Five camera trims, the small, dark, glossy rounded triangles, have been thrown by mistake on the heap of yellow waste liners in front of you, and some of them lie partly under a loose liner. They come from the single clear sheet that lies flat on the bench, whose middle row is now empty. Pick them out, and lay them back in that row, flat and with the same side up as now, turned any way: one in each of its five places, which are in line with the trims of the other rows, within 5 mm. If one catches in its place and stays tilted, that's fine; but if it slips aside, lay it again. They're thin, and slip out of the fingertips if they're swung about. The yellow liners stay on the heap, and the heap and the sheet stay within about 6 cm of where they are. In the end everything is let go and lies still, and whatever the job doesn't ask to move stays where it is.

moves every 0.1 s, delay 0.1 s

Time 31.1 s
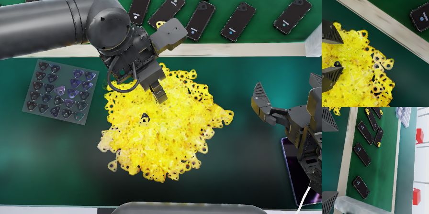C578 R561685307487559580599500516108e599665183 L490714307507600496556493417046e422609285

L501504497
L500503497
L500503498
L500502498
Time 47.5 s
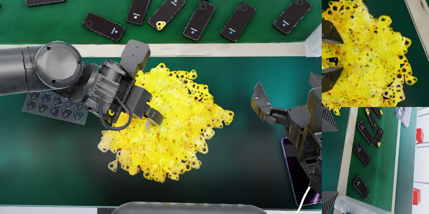C578 R561685307487559580599500516108e599665183 L486713288515599492592483463047e400612274

L500503496499496500500
L500502496
L500501497
L500501497
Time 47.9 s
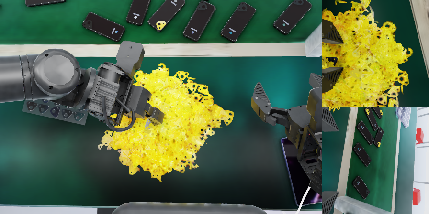C578 R561685307487559580599500516108e599665183 L486714288515599492594483472047e399614272

L500501497
L500501497
L500501498
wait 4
L499493500
L498486501
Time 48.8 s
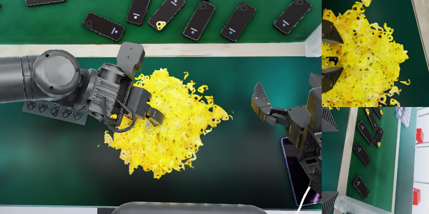C578 R561685307487559580599500516108e599665183 L486714287515598492594483471047e399614272

L498488503
L500494506
L500498504
L500498504
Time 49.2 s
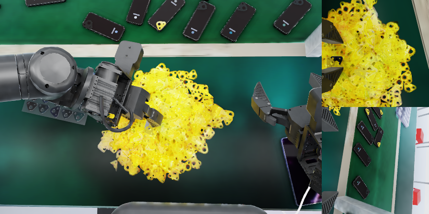C578 R561685307487559580599500516108e599665183 L485711286515598491594483471047e398612272

L500498504
L500498504
L500498504
L500499503
L500499502
hold
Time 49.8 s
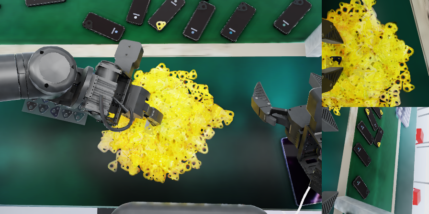C578 R561685307487559580599500516108e599665183 L485711287515598492594483471047e398612272

hold
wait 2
L503499498503499501491
L506499495506499502491
L509499488506500501493
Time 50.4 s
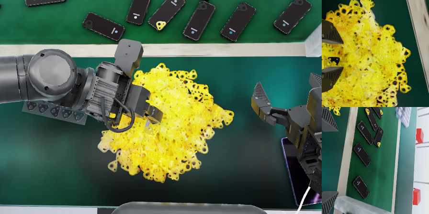C578 R561685307487559580599500516108e599665183 L485710288514599496595485472043e398612272

L508499487505500501500
L505500491
L502501494
L500501498
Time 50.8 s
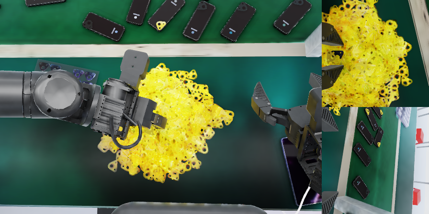C578 R561685307487559580599500516108e599665183 L488710285513599502595488472039e398614272

L500501498
L500501498
L500501498
L500501498
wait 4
L500501500
L500503500501500501500
L500503500
L501503499
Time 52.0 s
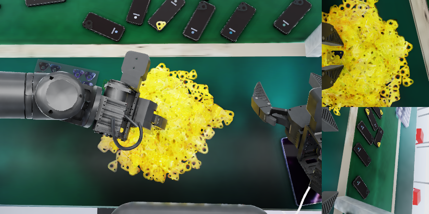C578 R561685307487559580599500516108e599665183 L488711285512599502595489472039e398614272

L500503500
L500502500
L500502501501499500500
L501502501
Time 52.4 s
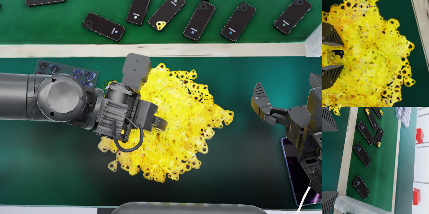C578 R561685307487559580599500516108e599665183 L488712284512599503595490472039e398615272

L500503499
L500503500501500501500
L501503501
L501502500
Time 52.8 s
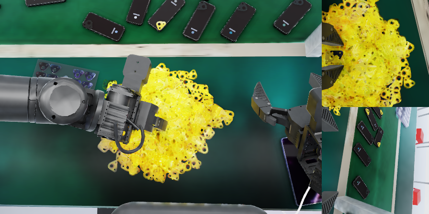C578 R561685307487559580599500516108e599665183 L488713284511599504595491472039e399615272

L500502501
L500503501
L500503501
L500500500
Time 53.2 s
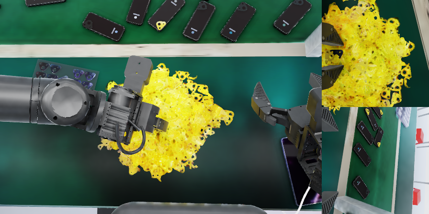C578 R561685307487559580599500516108e599665183 L488713284511599504595491472039e399616273

L500500500
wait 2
L500502501500500500473
L501503501500500500473
L500503501500500500479
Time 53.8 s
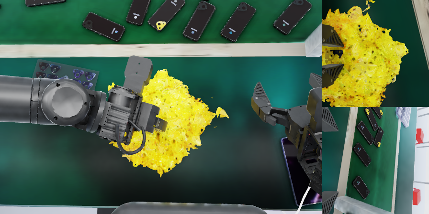C578 R561685307487559580599500516108e599665183 L488713284511599504595491471028e399616273

L499503501500500500489
L499499501500500500494
L499495503500500500494
L499491506500500500494
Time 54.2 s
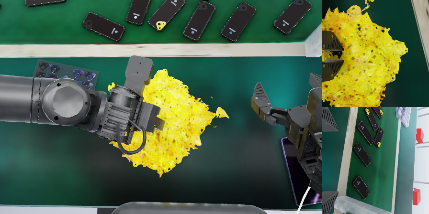C578 R561685307487559580599500516108e599665183 L489713284511599504595491471018e400615273

L500489510500500500504
L502487513
L503486514
L502491510
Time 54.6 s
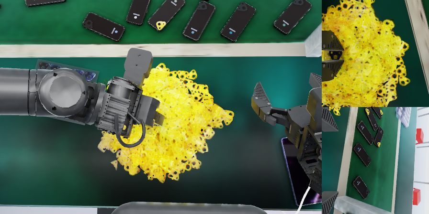C578 R561685307487559580599500516108e599665183 L489709287511599503595490471018e400613273

L501496506
hold
hold
L493499505
L485500509500499501500
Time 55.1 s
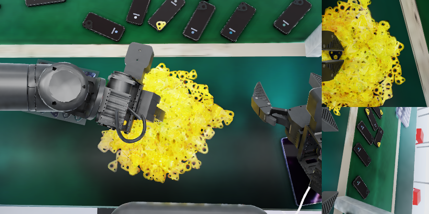C578 R561685307487559580599500516108e599665183 L489708289511599503595490471018e399612273

L470502519
L459503525500498502500
L449503532499497503500
L448502532499497503500
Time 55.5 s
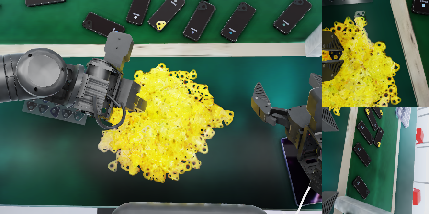C578 R561685307487559580599500516108e599665183 L476709296509600503596492472018e394610269

L445503535500497504500
L446503533499497504500
L446503533499497503500
L446504534499497503500
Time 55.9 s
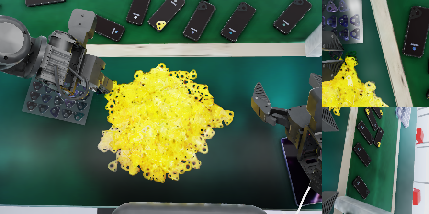C578 R561685307487559580599500516108e599665183 L455710309504600501597496475018e390608265

L448506531499497503500
L452507529500497503500
L467510519
L482513510
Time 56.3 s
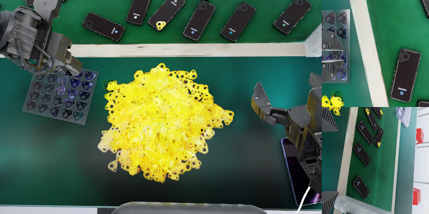C578 R561685307487559580599500516108e599665183 L435712321500600501597500478018e390607265

L494509502
L498504500
hold
hold
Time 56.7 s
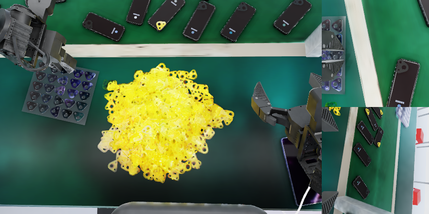C578 R561685307487559580599500516108e599665183 L432715322500600500598500478018e391608266

L500502499
L499503500
L499504500
L499503500
L500502500
L500503500
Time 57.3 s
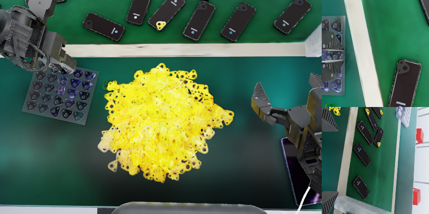C578 R561685307487559580599500516108e599665183 L432716322500600500598500478018e391609266

L500503500
L500502500
hold
hold
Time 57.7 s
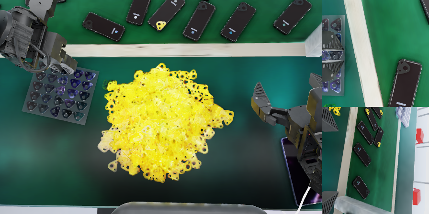C578 R561685307487559580599500516108e599665183 L432717322500600500598500478018e391609266

hold
L500500500500500500532
L500499500499500500532
L500489500499500500525
L500480500500500500510
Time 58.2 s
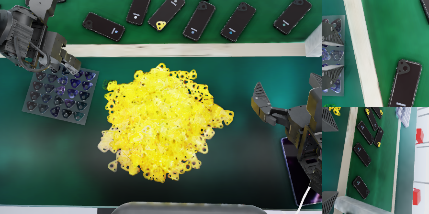C578 R561685307487559580599500516108e599665183 L432716322500600499598500478043e391608266

L499462502
L501450501
L501455504
L500467503
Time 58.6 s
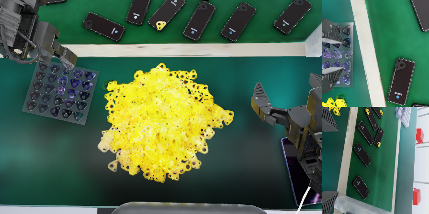C578 R561685307487559580599500516108e599665183 L432702322500600499598500478049e390603264

L499484501
L499494500
hold
hold
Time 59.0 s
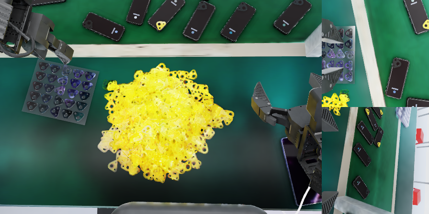C578 R561685307487559580599500516108e599665183 L432696322500600500598500478049e389600263

hold
hold
hold
hold
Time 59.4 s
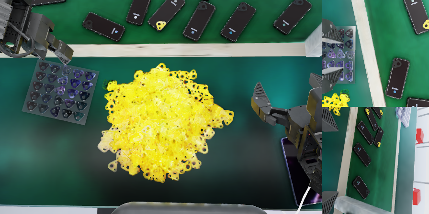C578 R561685307487559580599500516108e599665183 L432695322500600500598500478049e389600263

hold
hold
hold
hold
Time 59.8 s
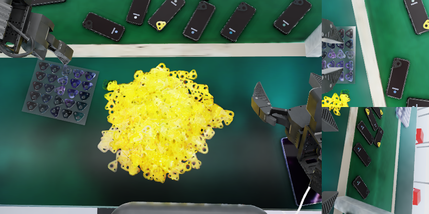C578 R561685307487559580599500516108e599665183 L432695322500600500598500478049e389600263

hold
hold
hold
hold
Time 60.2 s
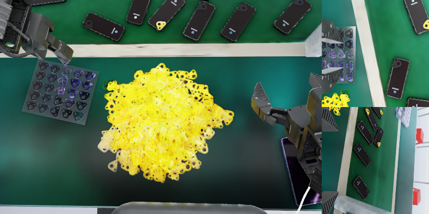C578 R561685307487559580599500516108e599665183 L432695322500600500598500478049e389600263

done
